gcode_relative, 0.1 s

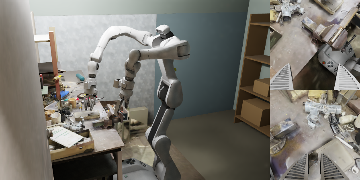R 468 -10 86, 23 34 -91, 82 -57 0, 31. L 296 277 171, 17 -20 -97, -77 -64 -1, 119. Base. Camera 737 1708 863, -33 -88 -34, -94 35 0

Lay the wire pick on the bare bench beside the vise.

T1 G91 G1 X0.6 Y1.5 Z-5.7 A0.0 B0.0 C0.0 S33.0
